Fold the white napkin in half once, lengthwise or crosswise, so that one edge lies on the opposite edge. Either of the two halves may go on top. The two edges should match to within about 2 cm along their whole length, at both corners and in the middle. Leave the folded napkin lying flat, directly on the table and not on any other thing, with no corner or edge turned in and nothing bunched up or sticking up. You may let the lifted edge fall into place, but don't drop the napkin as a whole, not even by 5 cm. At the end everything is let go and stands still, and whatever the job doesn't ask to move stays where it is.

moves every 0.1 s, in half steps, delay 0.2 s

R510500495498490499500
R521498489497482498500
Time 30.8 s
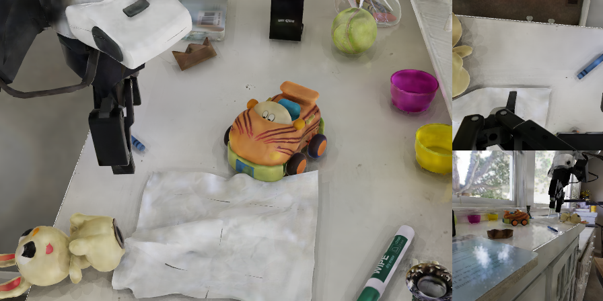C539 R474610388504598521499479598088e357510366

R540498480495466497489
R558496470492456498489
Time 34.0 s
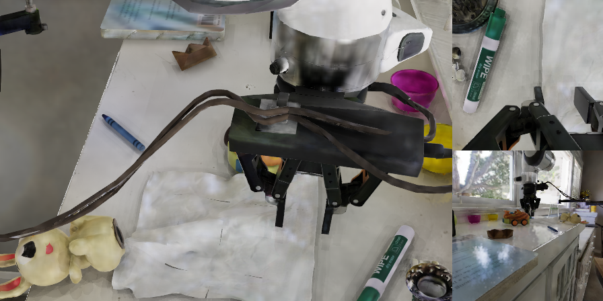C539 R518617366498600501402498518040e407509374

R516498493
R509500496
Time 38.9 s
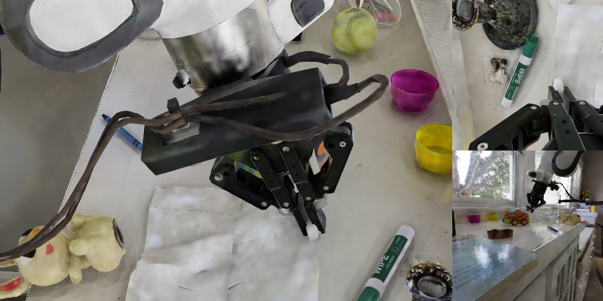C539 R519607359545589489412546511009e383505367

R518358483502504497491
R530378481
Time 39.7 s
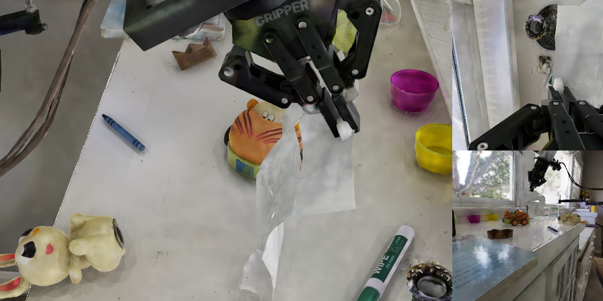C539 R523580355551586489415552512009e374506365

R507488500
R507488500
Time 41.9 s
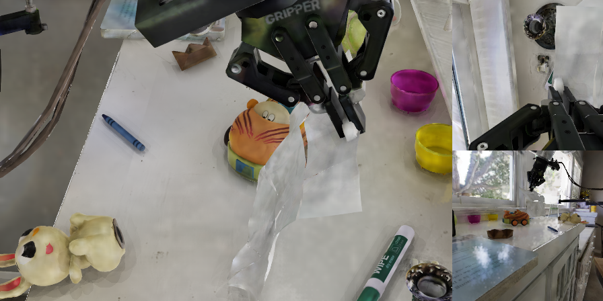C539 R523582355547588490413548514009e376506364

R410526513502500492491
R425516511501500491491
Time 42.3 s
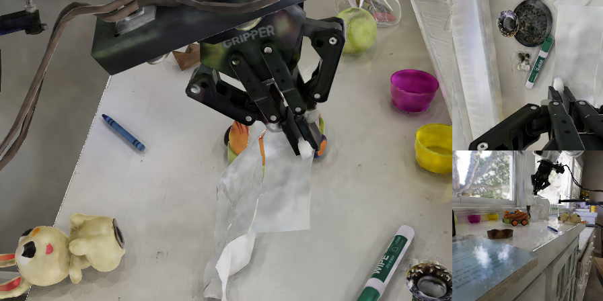C539 R513587357546589493413547514009e368507363

R429520513499504495491
R424528512498504499491
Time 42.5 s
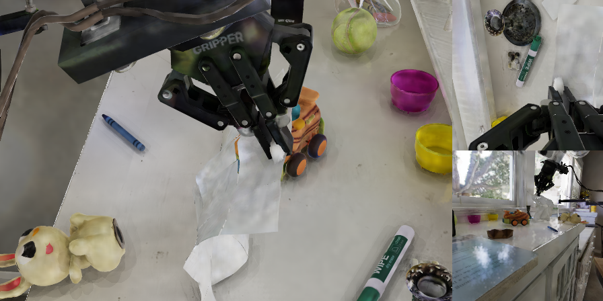C539 R508588358546589494412546513009e363509362

R421536510500504504491
R438530506499504506491
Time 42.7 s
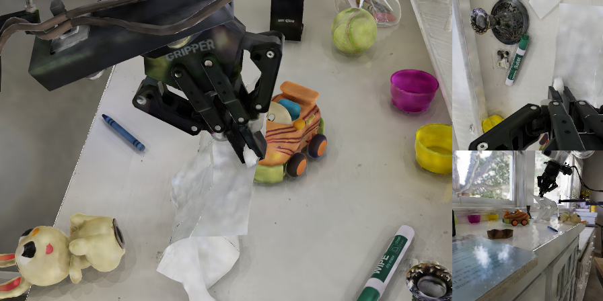C539 R503591359546589494412546513009e358510362

R455540501501504514491
R473548498500504523491
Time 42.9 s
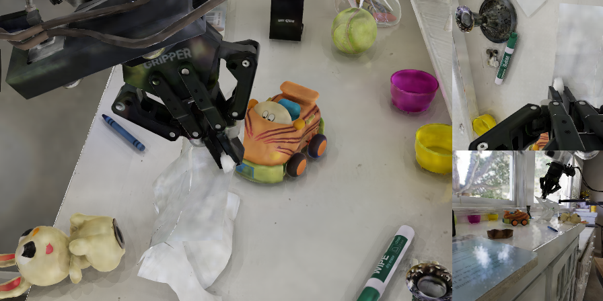C539 R498594360543590495411544513009e355511361

R499564495502504534491
R520576494504504540491
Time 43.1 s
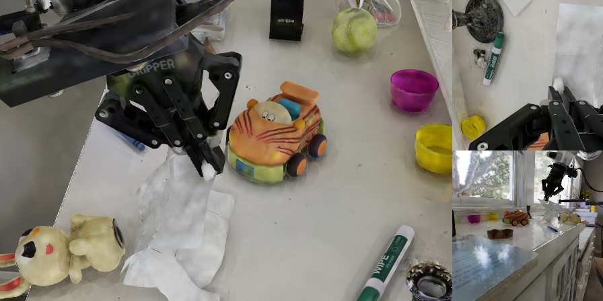C539 R495597360539592495409540514009e355511361

R532558494503502530491
R546556490502502532491
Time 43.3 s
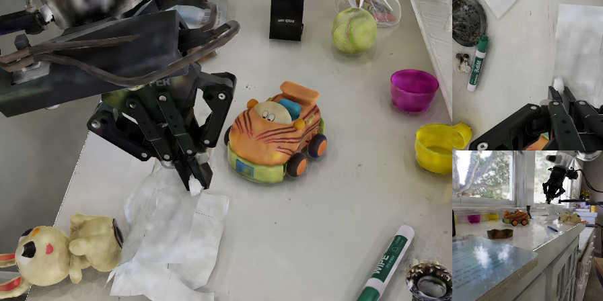C539 R493602361531595497406531515009e359510361

R546552490502500532491
R541546490502500532491
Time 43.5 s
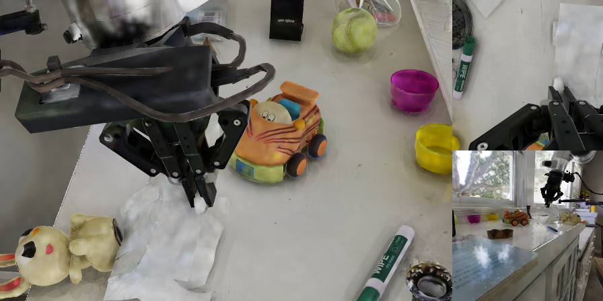C539 R495606360524597498404524516009e366508361

R541540490500500526491
R540534489500500523491
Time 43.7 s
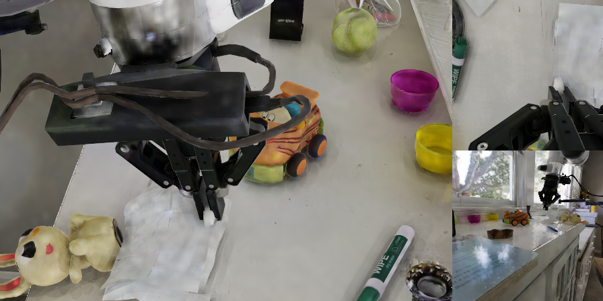C539 R497610360516599499403516516009e374506363

R536528491500500519491
R531522491500500516491
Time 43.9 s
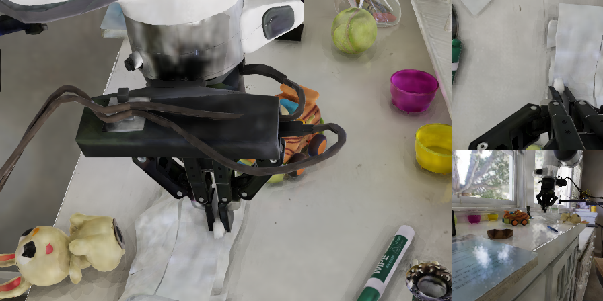C539 R499613360510599500402510516009e381506364

R526518492499500513491
R523516493498500511491
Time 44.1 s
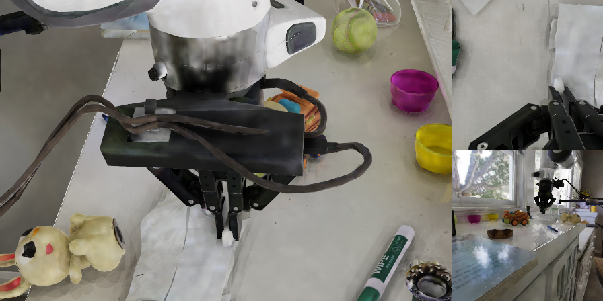C539 R501615360506600501401506516009e386506365

R521514492499502509491
R520516494499502506491
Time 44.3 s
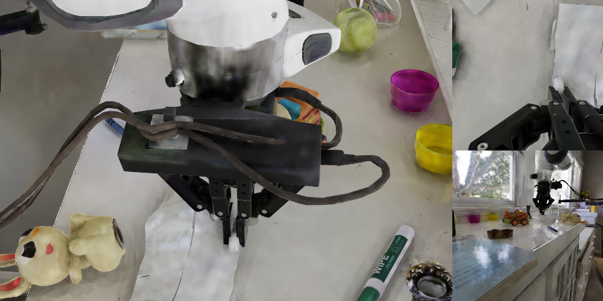C539 R502616359503600501401503516009e389506366

R516512493
R513508494
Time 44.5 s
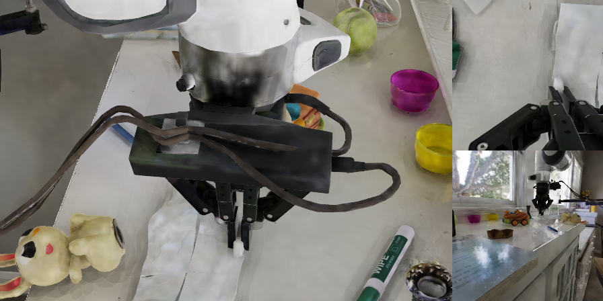C539 R503617359502600501401502516009e391506367

R510504495
R509502496
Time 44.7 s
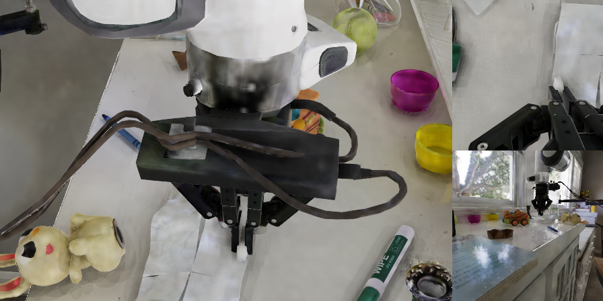C539 R504618359501600500401501516009e393506368

R508500495
R507500497
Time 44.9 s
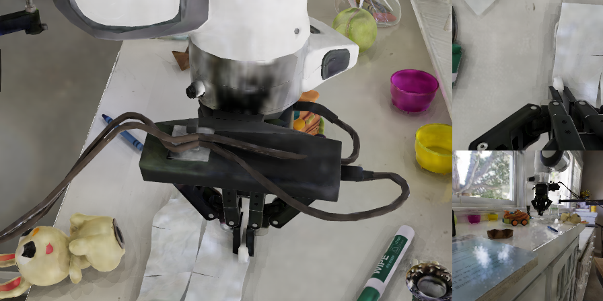C539 R504618359501600500401501516009e393506368

R507500497
R505502499
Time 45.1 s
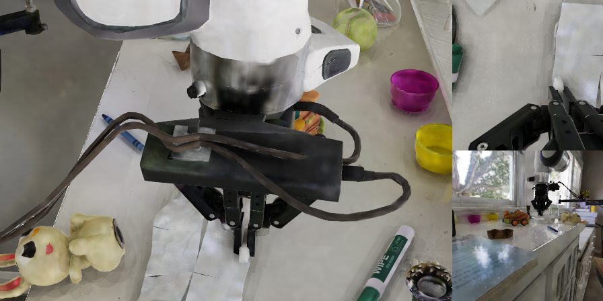C539 R504618359501600500401501516009e393506368

hold
hold
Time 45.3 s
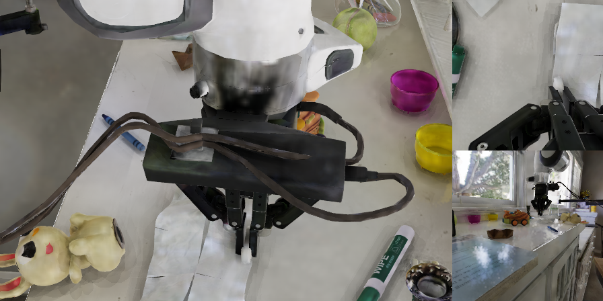C539 R505618359501600500401501516009e394506368

hold
hold
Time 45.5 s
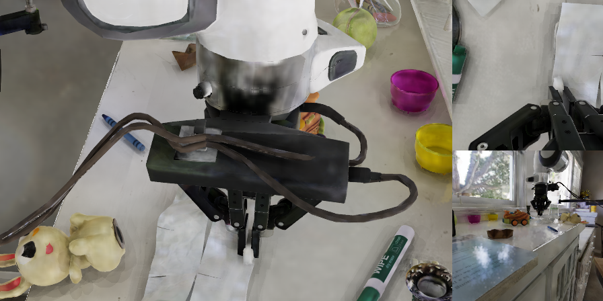C539 R505618359501600500401501516009e394506368

hold
hold
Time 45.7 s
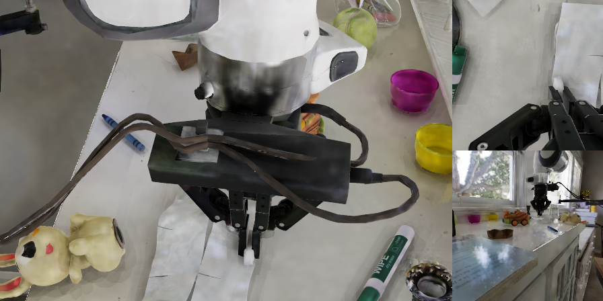C539 R505618359501600500401501516009e395506368

hold
hold
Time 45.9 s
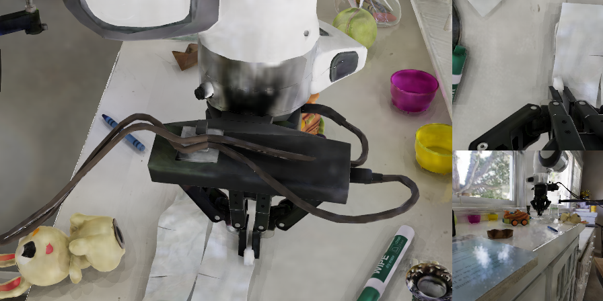C539 R505618359501600500401501516009e395506368

hold
R497498501502500501515
R497498501502500501515
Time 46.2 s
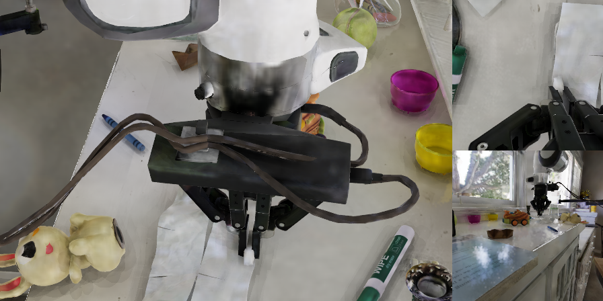C539 R505618359501600500401501516009e395506368

R498498499500500500515
R500498500500500500506
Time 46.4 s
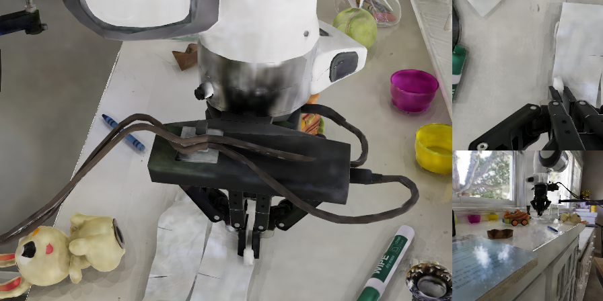C539 R505618359500600500401500516018e395506368

hold
hold
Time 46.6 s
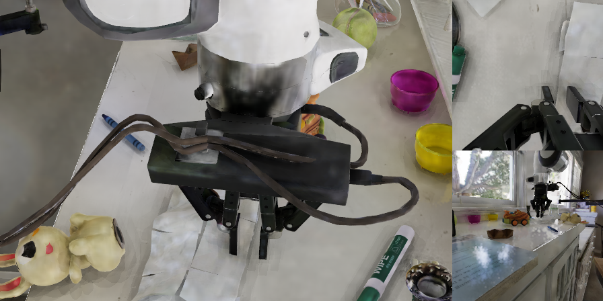C539 R505618359500600500401500517024e395506368

hold
hold
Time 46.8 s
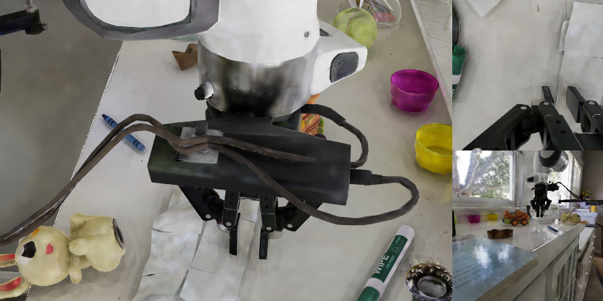C539 R505618359500600500401500517024e395506368

hold
hold
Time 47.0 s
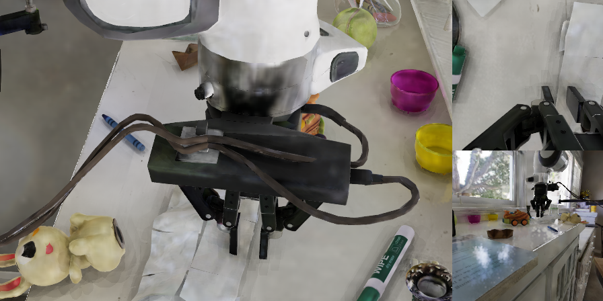C539 R505618359500600500401500517024e395506368

hold
R500478500
R500456500
R500418500500500500521
R497388501498500499521
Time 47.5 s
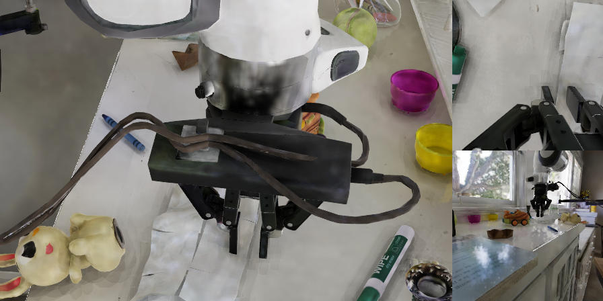C539 R505616358500600500401500517024e394506368

R497370501499500497532
R497366498497500498523
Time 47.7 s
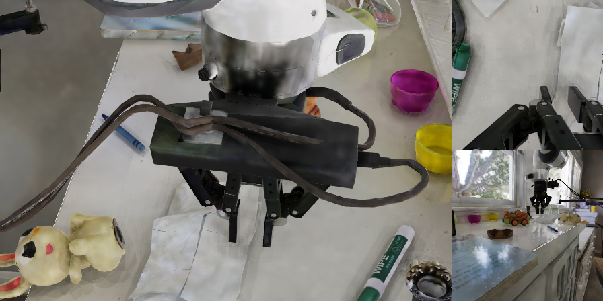C539 R505610359499600501401499516036e392506367

R496406495497500498515
R495448492494502499506
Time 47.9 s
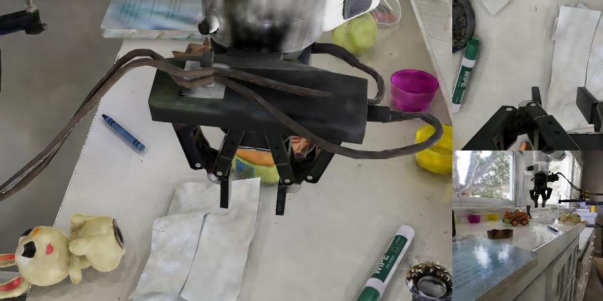C539 R505599359500600503401499515054e389506366

R497486493493502500500
R497504493493502500500
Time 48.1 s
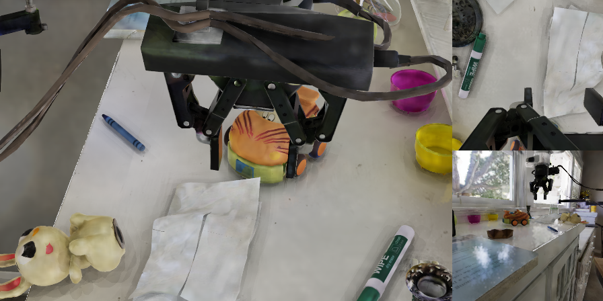C539 R505592359501600503401500515060e387506366

R499506495493504500500
R500506493493504500500
